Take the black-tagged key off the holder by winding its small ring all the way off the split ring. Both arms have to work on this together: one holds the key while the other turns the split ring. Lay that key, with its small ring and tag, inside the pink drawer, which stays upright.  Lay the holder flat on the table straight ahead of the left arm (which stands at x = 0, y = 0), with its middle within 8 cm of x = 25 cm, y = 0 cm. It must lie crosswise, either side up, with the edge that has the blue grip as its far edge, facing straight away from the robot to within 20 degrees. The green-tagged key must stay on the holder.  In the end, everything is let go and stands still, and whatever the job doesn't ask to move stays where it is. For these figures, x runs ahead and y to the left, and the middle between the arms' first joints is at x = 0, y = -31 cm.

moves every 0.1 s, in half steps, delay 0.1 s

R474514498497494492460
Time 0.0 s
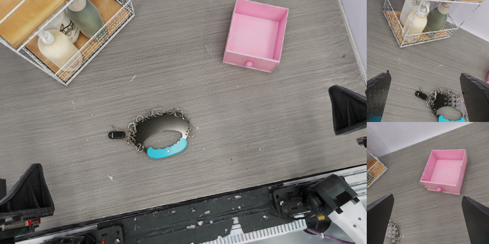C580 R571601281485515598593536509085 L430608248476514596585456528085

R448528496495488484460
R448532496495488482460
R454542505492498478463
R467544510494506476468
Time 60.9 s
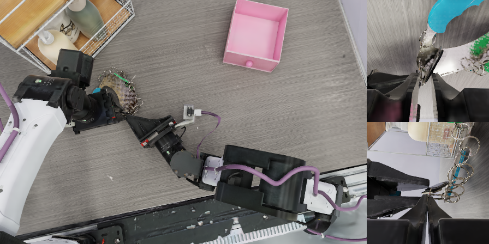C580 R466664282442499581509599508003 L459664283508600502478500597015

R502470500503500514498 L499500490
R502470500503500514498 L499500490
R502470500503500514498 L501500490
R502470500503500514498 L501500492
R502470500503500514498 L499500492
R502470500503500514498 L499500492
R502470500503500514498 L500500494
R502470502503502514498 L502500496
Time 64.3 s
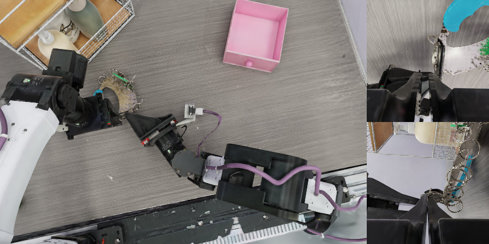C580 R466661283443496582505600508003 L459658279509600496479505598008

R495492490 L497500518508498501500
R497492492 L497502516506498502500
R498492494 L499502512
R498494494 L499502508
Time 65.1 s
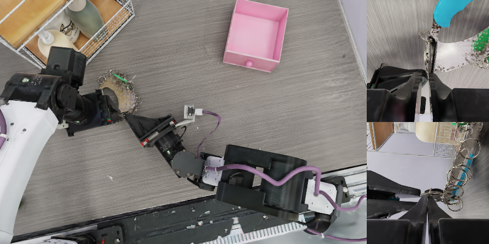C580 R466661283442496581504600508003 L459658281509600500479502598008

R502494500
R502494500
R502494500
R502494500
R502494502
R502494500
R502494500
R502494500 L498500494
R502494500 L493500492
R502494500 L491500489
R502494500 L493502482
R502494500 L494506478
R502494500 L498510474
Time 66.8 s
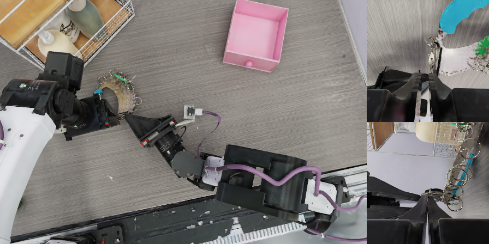C580 R466661283442495581504600509003 L457659279508600500477502597008

R502492500 L499524492
R502492500 L498522494
R502492500 L498520496
R502492500 L498520498
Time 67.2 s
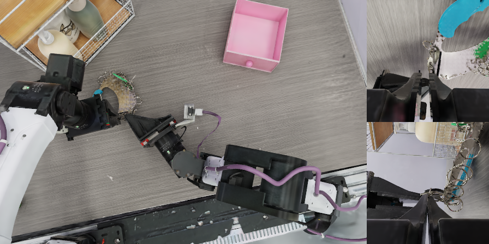C580 R466661283442496582505600509003 L457660279508600501477501597008

R502492500 L496520498
R502492500 L496520500
R502492500 L496520502496504500500
R502492500 L498520502496504500500
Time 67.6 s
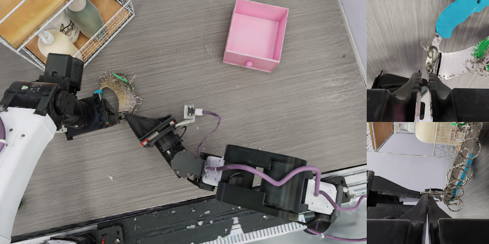C580 R466661283442496582505600509003 L457661280509600501476501597008

R502492500 L500518502496504500500
R502492500 L500518500496504500500
R502492500 L500518500496504500500
R502492500 L500516500496504500500
R502492500 L500516500496504500500
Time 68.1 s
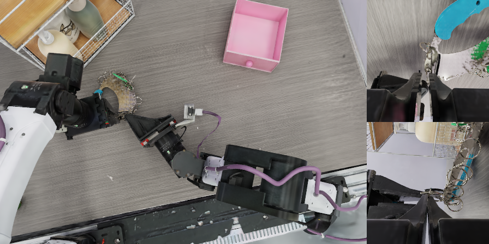C580 R466661283442496582505600509003 L457661280508600501476501597008

R502492500 L500514498496504500500
R502492500 L500510500
R500492500
R500490500
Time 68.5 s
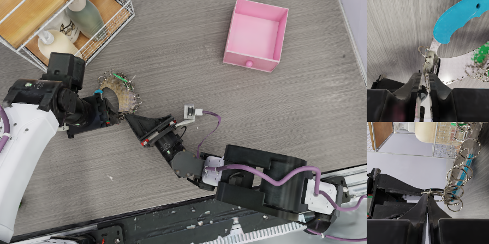C580 R466661283442496582505600509003 L457663281508600500478502598008

R500490500
R500488500
R500488500
R500488500
R500488500
R500488500
R500488500
R500488500
R500488500
R500488500
R500488500
R500488500
R500488500
R500488500
R500488500
R500488500 L504500498
R500488500 L506502500
R500488500 L508504499
R500488500 L510506501
R500488500 L510506501
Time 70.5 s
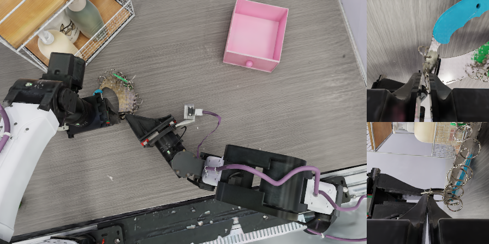C580 R466661283442496582505600509003 L457663281508600500478502598008

R500488500 L510506503
R500488500 L510504501
R500488500 L510502501
R500488500 L510502499500500498493
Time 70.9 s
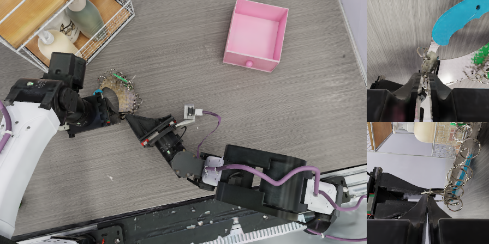C580 R466661283442496582505600509003 L457664281508600500478502597008

R500488500 L510502499500500498493
R500488500 L510502499
R500488500 L510502499
R500488500 L510500499
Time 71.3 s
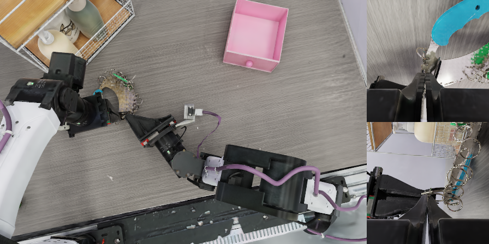C580 R466661283442496582505600509003 L457664281508600500477502597000

R500488500 L508500497
R500488500 L504502498
R500488500
R500488500
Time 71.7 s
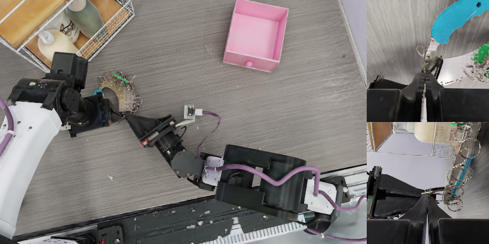C580 R466661283442496582505600509003 L457664281508600500478502597000

R500488500
R500488500
R502488500
R500488500
R500488500
R500488500
R502488500
R500488500
R500488500
R500488500
R500488500
R502488500
R502488500
R500488500
R500488500
R500488500
R502488500
R500488500
R500488500
R502488500
R500488500
R500488500
R500488500
R500488500
R500488500
R500488500
R500488500 L500500500500500500514
R500488500 L500500500500500500508
R500488500 L500498500500500500507
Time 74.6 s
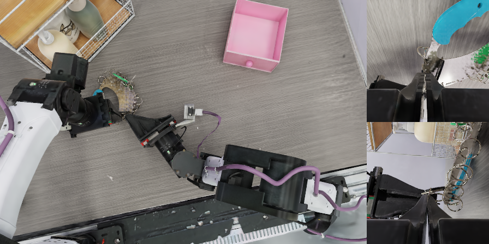C580 R466661283442496582505600509003 L457664281509600500478502597006

R500488500
R500488500
R500488500
R500488500
R500488500
R500488500
R500488500 L500500500
R500488500 L502500502
R500490500 L504500502
R502488500 L508500501
R500488500 L508500501
R500490500 L508500503
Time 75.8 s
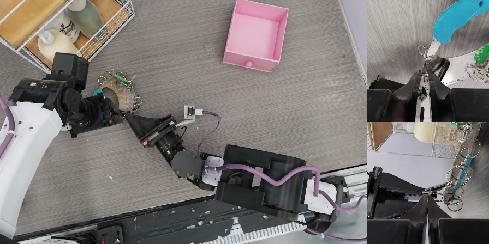C580 R466661283442496582505600509003 L458664281509600500478502598007

R500488500 L504500504
R500488500 L502500504
R500490500 L502500504
R500490500 L502500504
R500490500 L502500504
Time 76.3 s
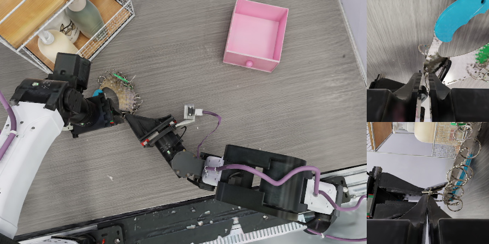C580 R466661283442496582505600509003 L459664281509600500478502597007

R500488500 L502498504
R500490498 L500496504
R500490498 L500496504
R500490500 L500496504
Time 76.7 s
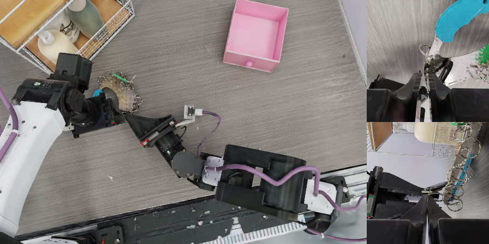C580 R466661283442496582505600509003 L459665281509600499478503597007

R502488500 L500496504
R502490500 L500496504
R502490500 L500496504
R502490500 L500496504
R502490500 L500496504
R502490500
R502490500
R502490500
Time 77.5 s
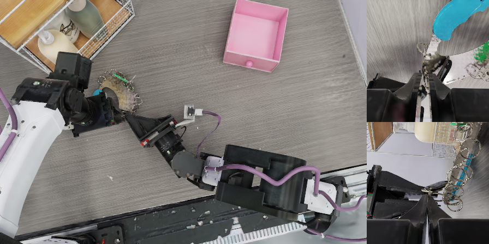C580 R466661283442496582505600509003 L459664281509600500478502597007

R502490500
R502490500
R502490500
R502490500
R502490500
R502490500
R502490498
R502490500
R502490500
R502490500
R502490498 L500500500500500500494
R502490500 L500500500500500500494
R502490500
R502490500
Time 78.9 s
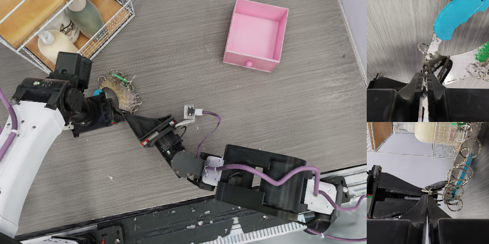C580 R466661283442496582505600509003 L459664281509600500478502597003

R502490498
R502490500
R502490500
R502490500
R502490500
R502490500
R502490500
R502490500
R502490500
R500490500
R500490500
R500490500
R500490500
R500490500
R500490500
R500490500
R500490500
R500490500
R500490500
R500490500
R500490500
R500490500
R500490500
R500490500
R500490500
R500490500
R500490500
R500490500
R500490500 L500502498
R500490500 L500502496500496502498
R500490500 L500502496
R500490500 L502504494500492500498
R500490500 L501504492500492500498
R500490500 L501506492500490502498
R500490500 L499506492500492502498
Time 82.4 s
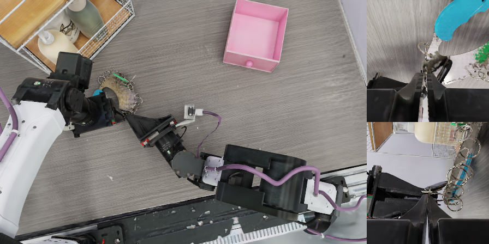C580 R466661283443496582505600509002 L459664281509600500476503597003

R500490498 L499506490500494502498
R500490498 L499504490
R500488498 L499504490
R500486498502498506498 L499502492
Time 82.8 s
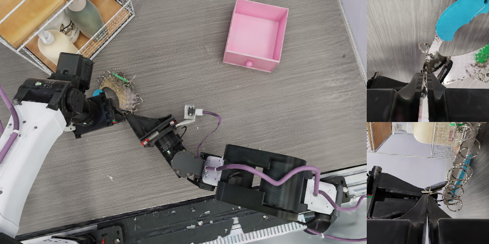C580 R466662283443496582506599508002 L459665281509600500473503596003

R500484498503498508498 L499500492
R500484498503500508498 L499500492
R500484500503500508498 L500500494
R500484500503500508498 L500500494
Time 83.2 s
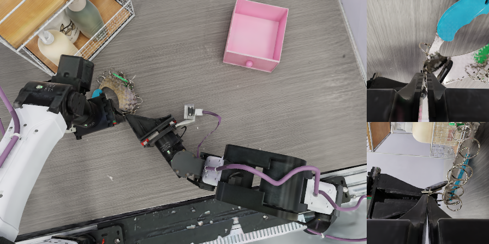C580 R466662283442497582506599508002 L459665281508600501472501596003

R500484500503500508498 L500500496
R500484500503500508498 L500500496
R500484500503500508498 L500500496
R500484500503500508498 L500498496
R500484500503500508498 L500500496
R500484500503500508498 L500500496
R500484500503500508498 L500500496
R500484500503500508498 L500498496
R500484500503500508498
R500484500503500508498
R500484500503500508498
R502484500503500508498
R502484500503500508498
R502484500503500508498
R502484500503500508498
R502484500503500508498
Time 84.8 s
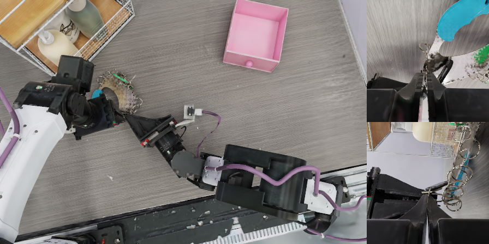C580 R466662283442497581506599508002 L459665281508600501473501596003

R502484502503502508498
R502484502503502508498
R502484502503510508498
R502484502503518508498
R500482502503524508498
R500482504503528508498
R502482506503530508498
R505484508501532508498 L500502504
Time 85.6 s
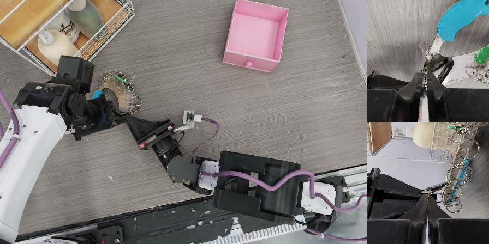C580 R465662282450496586507599509002 L459665280508600500473502596003

R505484508501524508498
R505484508501516508498 L502502504
R503484510500510506498
R503484510501508508498
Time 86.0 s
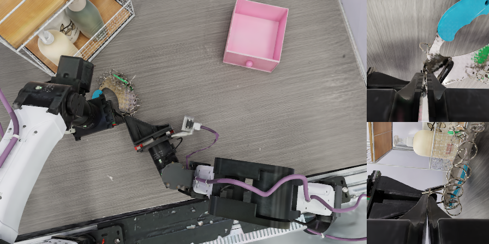C580 R466662282457495590508599509002 L459665280508600500473502596003

R501484508501506508498
R500484506501506508498
R500484506501504508498
R500486504500502506498
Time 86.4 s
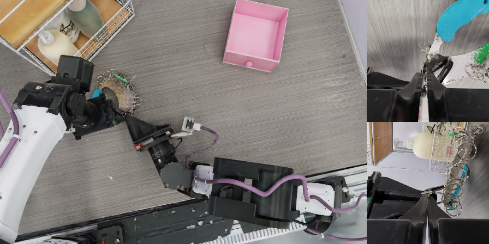C580 R466662283459495591508599509002 L459664281508600502473501596003

R500486502500500506498
R500486502500500506498 L500502496
R498486500500500506498 L500502496
R498486500500500506498
R498486500500500506499 L500502496
R500486500500500506498 L500502496
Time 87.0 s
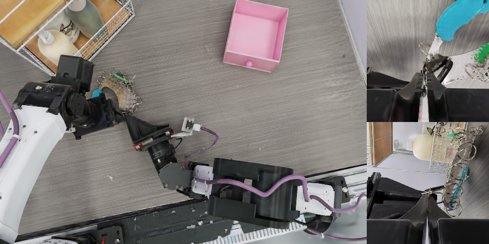C580 R466662283460495592508599509002 L459664281508600502473500596003

R500486500500500506498 L500502496
R500486498500500506499 L500502496
R500486500500500506498
R500488500500500506499 L500502496
R500488500500500506498
R500488500500500506498
R500488500500500506499
R500488500500500506499
R500488500500500506498
R500488500500500506499
R500488500500500506499
R500488500500494506499 L498502498498510498498
R500488500500486506499 L498502500498522500498
R500488498500480506499 L498500502498532500498
R502488498500476506498 L498500506498540498498
R504486498502474506499 L499500508500544498498
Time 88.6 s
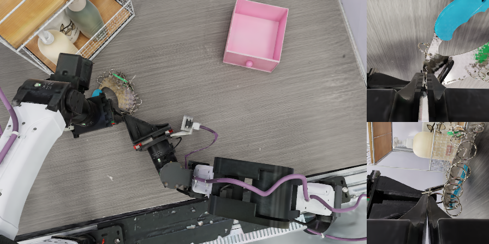C580 R465662283457496590507599508002 L459665281507600500479501598003

R504486496502474506499 L499500508500546498498
R506484496502474506499 L501498508502546498498
R508484495502474506499 L501496508502546498498
R508482495502480506499 L500496506502534498498
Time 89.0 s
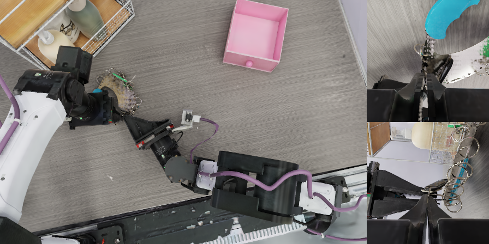C580 R465663283448496585507599508002 L458665282507600498498503600003

R508482497503486508499 L500496504502524498498
R508484495503490508499 L500496502502514498498
R510484495503492508499 L502496502502510498498
R512484497502494506499 L502496502502510498498
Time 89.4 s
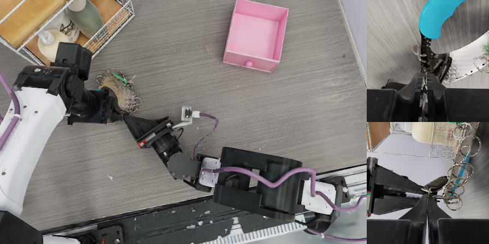C580 R464662282444497583506599508002 L458665283507600497507502600003

R512484497502496506499 L504498502502508498499
R512484499502498506499 L504496504502508498499
R510484501503500508499 L502498506
R508484503503502508499 L501498508
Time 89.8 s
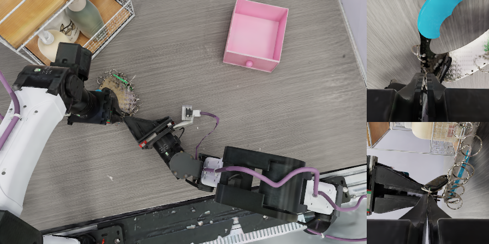C580 R465662282441497581506599508002 L458665282508600496510503599003

R506486504503502508499 L498498506
R506484504503502508499 L498498506
R506484504503502508499 L498498506
R506484504503502508499 L498498506
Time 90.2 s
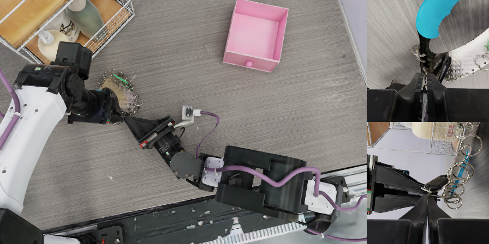C580 R465662282441497581507599508002 L459665282508600496511503599003

R506484502503502508499 L498498506
R504484502503502508499 L498498506
R504484502503502508499 L498498506
R504486502503502508499 L498498506
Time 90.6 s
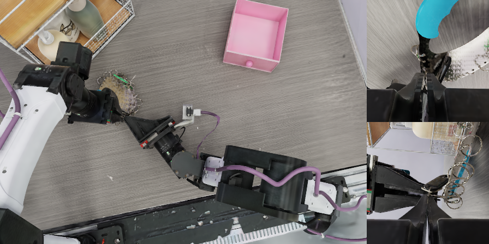C580 R465662282441497580506599508002 L459665282509600496511503599003

R502484502503502508499 L498498504
R502486500503502508499 L498500504
R502486500503502508499 L498500504
R502486500503502508499 L498500504
R502486500503502508499 L498500504
R502484500503502508499 L498500504
R502486500503502508499 L498500504
R502486500503502508499
R502486500503502508499 L498500504502508500499
R502486500503500508499 L498500506502518500499
R500486500503500508499 L498500506500528500499
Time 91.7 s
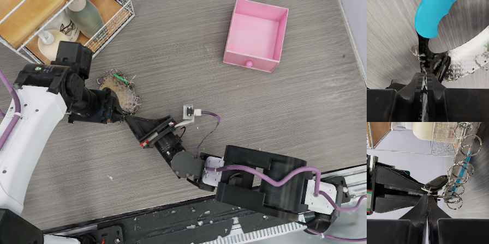C580 R465662282441497581506599508002 L459664283509600497512502599003

R500488498502500506499 L496502506500534502499
R498488496502498506499 L498504504498536502499
R496490494502496506499 L496504502498538502499
R496490494502496506499 L496504500498540502499
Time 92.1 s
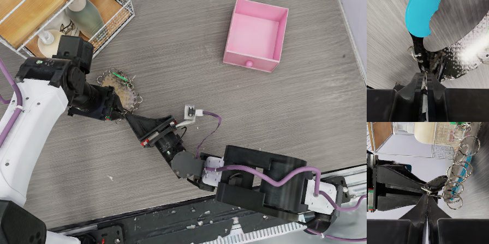C580 R466661283443496582505600508002 L460664284509600496526501597003

R495490492502494506499 L496504500498540502499
R496488494502496506499 L498504500500540502499
R496490494502496506499 L498506500498540502499
R496490494502496506499 L498506498498532502499
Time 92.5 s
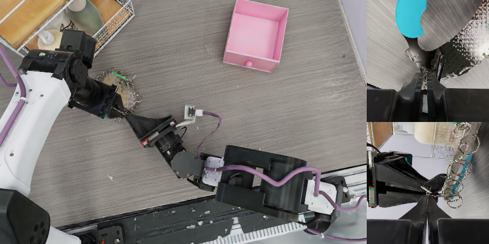C580 R466661283443496582505600508002 L460664285509600495541501591003

R498488496502496506499 L496504496498522502499
R498488496502496506499 L496504494498514502499
R498488496502498506499 L496504494498510502499
R498488496502498506499 L498504494498508502499
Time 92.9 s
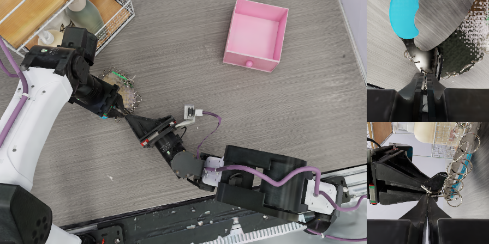C580 R466661283443496582505599509002 L460664285508600495549500587003

R500488498500498506499 L498504494498506502499
R500488500500500506499 L498504494
R500488500500500506499 L500504496
R502488500500500506499 L500504496
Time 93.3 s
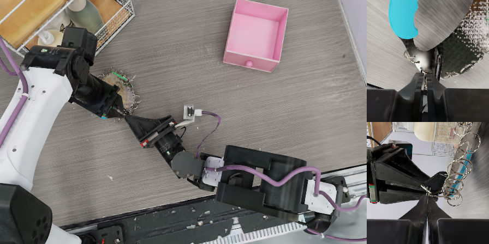C580 R466661282442496581506599509002 L460664285508600495551500586003

R502488502500502506499 L500504496
R502488502501502508499 L500504496
R502488502501502508499 L502504498
R502488504501502508499 L502502498
R502486504501502508499
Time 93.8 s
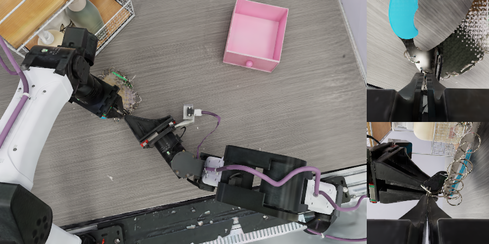C580 R465662282441496581506599509002 L459665285507600494552501585003

R502484502503502508499
R502484502503502508499
R502484502503502508499
R502484502503502508499
R502484502503500508499
R502484502503500508499
R502484502503500508499
R500484500503500508499
R500484500503500508499
R500484500503500508499
R500484500503500508499
R502484500503500508499 L502500500500508500499
R500484500503500508499 L502500502500520500499
R500484500503500508499 L502500502500528500499
R500484500503500508499 L504500504500536498499
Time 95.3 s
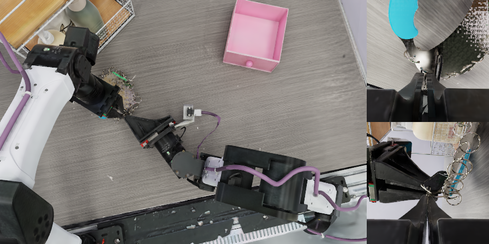C580 R466662282442496581506599509002 L460665285506600494554502584003

R500484500503500508499 L502500502500540498499
R500484498503500508499 L502500502500542498499
R500484498503500508499 L502500502500544498499
R500484498503498508499 L502500502502546498499
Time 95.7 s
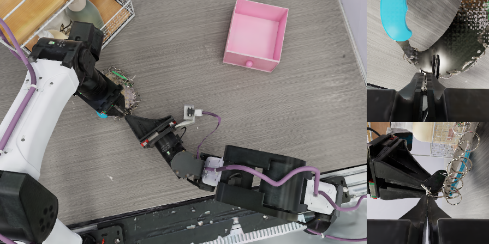C580 R466662282442497582506599509002 L460665286506600492565502576003

R500484498503498508499 L502500500502546498499
R500484498503498508499 L502500500502546500499
R500484500503500508499 L500500498500534500499
R502484500501500508499 L498500496498522500499
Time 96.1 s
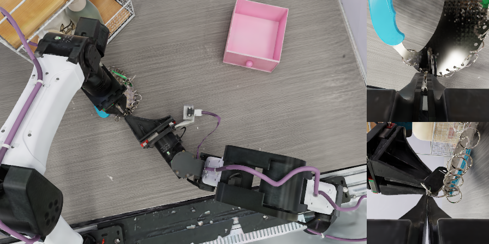C580 R465662282442496581506599509002 L461665287504600492578501562003

R502484500501500508499 L498502494498512498499
R502484502503502508499 L498502494498508498499
R502484502503502508499 L498500496498506498499
R502484502503502508499 L498502496
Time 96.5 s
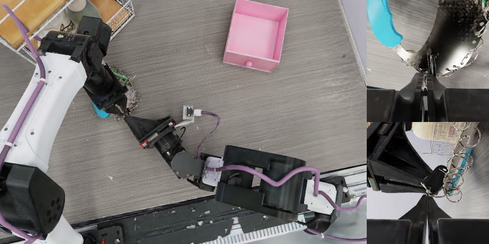C580 R465662282441496581506599509002 L461665287504600492582501557003

R502484502503502508499 L498500496
R502484504503502508499
R502484504503502508499
R502484504503502508499
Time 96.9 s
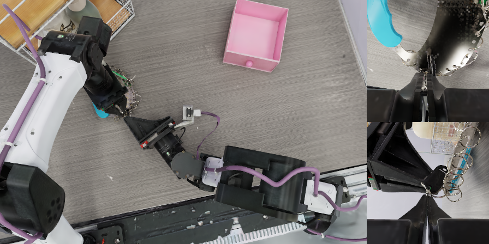C580 R465662281441496580506599509002 L461665286504600492583501556003

R504484504503502508499
R504484504503502508499
R504484504503502508499
R502484504503502508499
R502484504503502508499
R502484504501502508499
R502484504501502508499
R502484504501502508499
R502484504503502508499
R502484504503502508499
R502484504503502508499
R502484502503502508499
R502484504503502508499
R502484502503502508499
R504484502501492508499 L502502500500510500499
R504484502501484508499 L504502502500518500499
R504484502501474508499 L504500504500528500499
R506484500501468508499 L504502502498534500499
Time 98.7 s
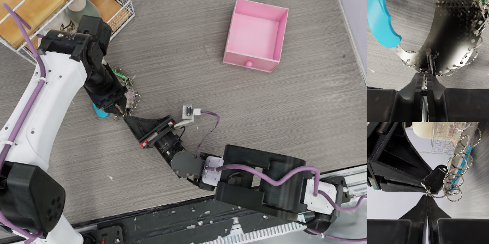C580 R465662282439496579505599509002 L461665287504600492585501553003

R507484491502462506499 L504502496498538502499
R509482487502460506499 L505498490496540502499
R509478485503460508499 L505494490496540502499
R509474485503460508499 L505492490496540502499
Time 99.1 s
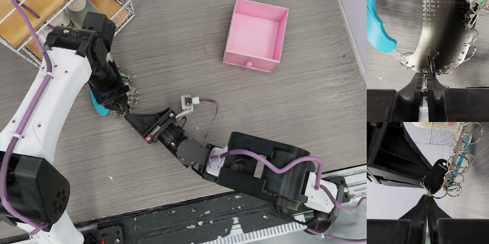C580 R465663283429498570504600508002 L461666289504600493591500541003

R509474483503470508499 L503492488496532504499
R509476481504478506499 L501492484496522504499
R509476481504486506499 L499492482496514504499
R509474483504490506499 L499492484496508504499
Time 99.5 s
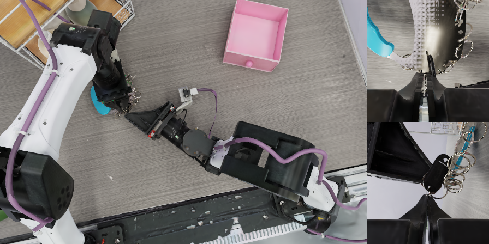C580 R465663283421498562503600507002 L462666289503600492596500529003

R511476487504494506499 L501492488498506504499
R511476489504494506499 L501492490498504504499
R512478493504496506499 L502494494
R506478498505498508499 L498494498
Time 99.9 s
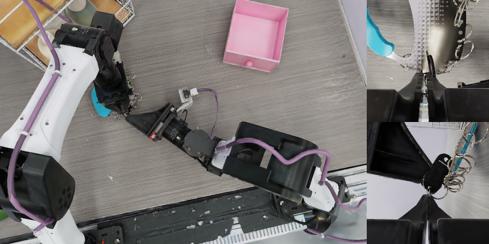C580 R465663281420498559503600507002 L462666287502599490596501527003

R502480502505500508499 L496494502
R502480502505502510499 L494496504
R502480502505502510499 L494496504
R502480502505502510499 L494496504
